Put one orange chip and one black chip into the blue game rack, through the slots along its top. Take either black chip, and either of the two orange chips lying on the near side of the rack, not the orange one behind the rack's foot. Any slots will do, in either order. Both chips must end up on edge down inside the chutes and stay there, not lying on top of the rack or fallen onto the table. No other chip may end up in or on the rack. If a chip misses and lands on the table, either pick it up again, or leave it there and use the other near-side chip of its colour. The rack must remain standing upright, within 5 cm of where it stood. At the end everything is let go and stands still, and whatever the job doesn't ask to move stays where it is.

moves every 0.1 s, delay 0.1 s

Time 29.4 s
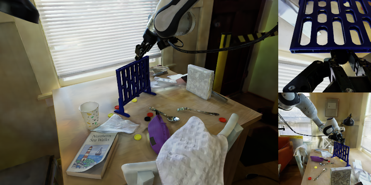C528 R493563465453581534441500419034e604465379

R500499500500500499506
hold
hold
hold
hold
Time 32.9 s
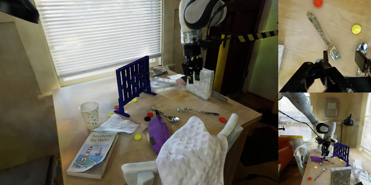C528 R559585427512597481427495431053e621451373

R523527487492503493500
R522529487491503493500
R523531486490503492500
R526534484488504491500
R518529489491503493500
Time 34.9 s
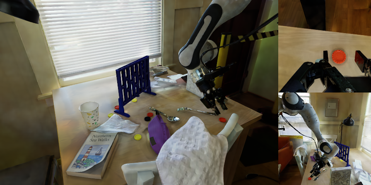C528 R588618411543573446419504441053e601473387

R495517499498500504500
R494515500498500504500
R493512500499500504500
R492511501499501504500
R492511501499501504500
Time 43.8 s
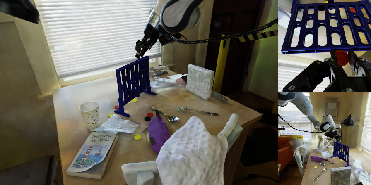C528 R494558454454583533439498421029e609459374

R482505514504497501490
R483505514504497501490
R484505513504497501490
R487503512503498501490
R489502510503498500490
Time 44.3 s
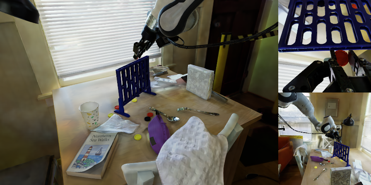C528 R491559455453581534439498421029e607461375

R490501509502498500490
R490500508502498500490
R491500508502498500490
R492501507
R495502505
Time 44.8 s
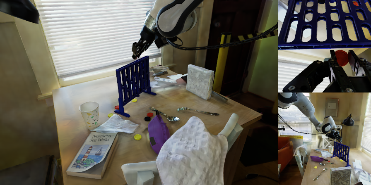C528 R490559456452581535440499420029e606462375

R497502503
hold
hold
R501499498
R501499498
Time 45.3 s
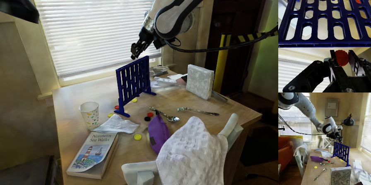C528 R488560458452580535441500420029e604463376

R502499498
R502499499
R502499499
R502499499
R502499499
R502499499
R502499499
R502499499
R502499499
R502499499
R502500499
R502500499
R502501498
R502501498
R501503499
R500504499
R499506500
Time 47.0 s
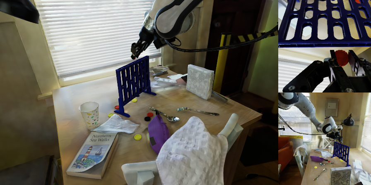C528 R488560458452580535440500420029e605463376

R498507500
R497508501
R496508502
R496507502
R496506503
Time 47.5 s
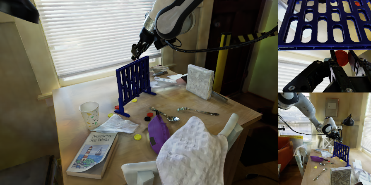C528 R489561457453581535441500420029e605463376

R495506503
R495505503
R495505503
R495504503
R495503504
R495500504
R495499504
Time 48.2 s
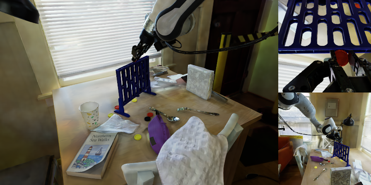C528 R489563457453581534441500420029e604464377

R496499503
R497499501
hold
hold
hold
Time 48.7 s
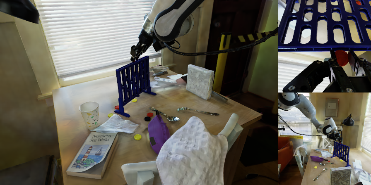C528 R488562458452580535441500420029e603465377

hold
R501499499
R502499499
R502499499
R502499499
R502499499
R502499499
R502499499
R502499499
R502499499
R502499499
R502499499
R502499499
R502499499
R502500499
R502500499
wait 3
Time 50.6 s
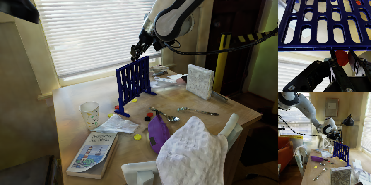C528 R488562458452581535441500420029e603465377

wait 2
R500502500
R500504500500500499490
R499505500
R499506500
R499506500
R498505501
R498505501
R498505501
R498505501
R498505501
R498505501
R498505501
R499503501
R499501501
R500498501
R500496501500500500490
R499497501
R498497501
R498497501
R498497501
R498497501
R498497501
R498497501
R498497501
R498497501
R499498501
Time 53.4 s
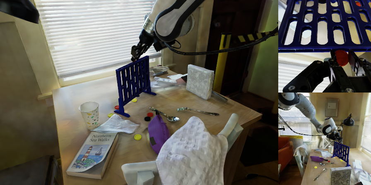C528 R488562458452581535441500420029e604464377

hold
hold
hold
hold
R500502500
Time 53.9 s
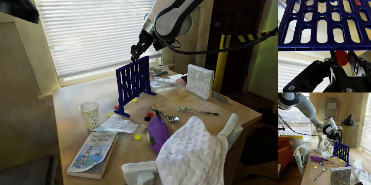C528 R488562458452581535441500420029e604465377

R500504500
R500506500
R500507500500500499490
R499505500
R499503500
R499503500
hold
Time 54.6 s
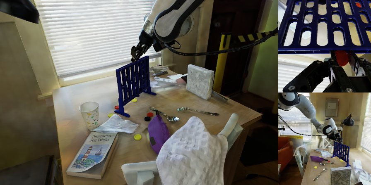C528 R488564458453581534441500420029e603465377

hold
hold
hold
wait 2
R500499500500500500514
R500499500500500500512
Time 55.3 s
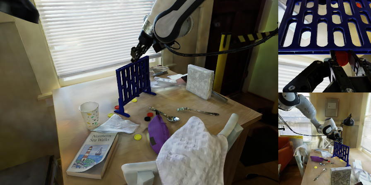C528 R488564458453581535441500419029e603465377

R500500500500500500512
R501500500500500500506
hold
hold
hold
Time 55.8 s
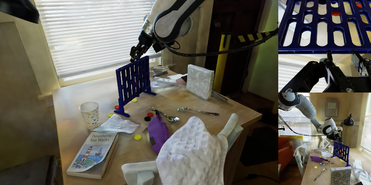C528 R488564458453581535441500419041e603465377

hold
hold
hold
hold
R507492495499500500505
R512484491499500500505
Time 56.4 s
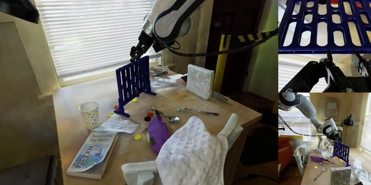C528 R488564458453581535441500419041e603465377

R525468482499500500515
R537453472499500500511
R540452468499500500514
R540457467498500499505
R532473473
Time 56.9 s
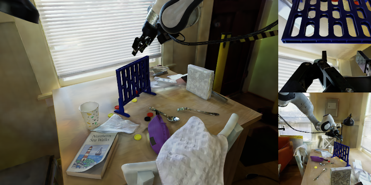C528 R494551454452580536441501419062e610458373

R523488480
R515497487
R510502490
R507502492
R505500493
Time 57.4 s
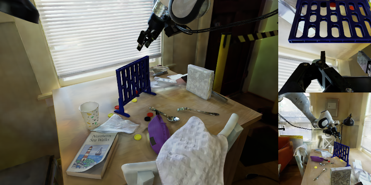C528 R499548451453581535441501419062e616452370

R504497494
R503496496
R502497498
R502498499
hold
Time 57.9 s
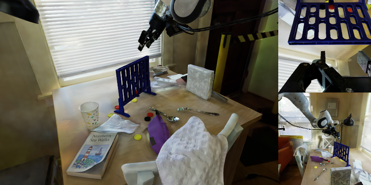C528 R500547449453581534441500419062e617452369

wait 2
R498501501
R498501501
R498501501
R498501501
R498501501
R498501501
R498501501
R498501501
R498501501
R499501501
R499501501
R498500501
R498500502
R498499502
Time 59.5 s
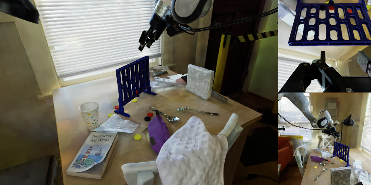C528 R500548449453582534441500419062e618451369

R498499501
hold
hold
hold
hold
hold
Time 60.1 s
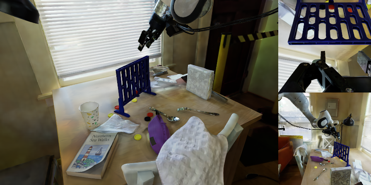C528 R500548449453581534441500419061e617452369

hold
hold
hold
hold
hold
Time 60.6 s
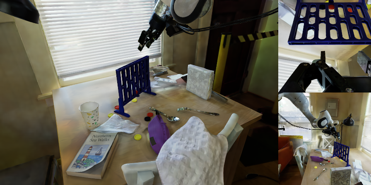C528 R500548449453581534441500419061e617452369

hold
hold
hold
hold
hold
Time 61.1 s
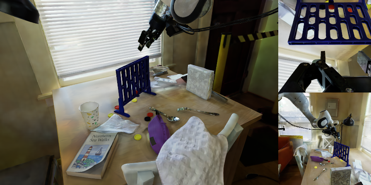C528 R500548449453581534441500419061e617452369

done
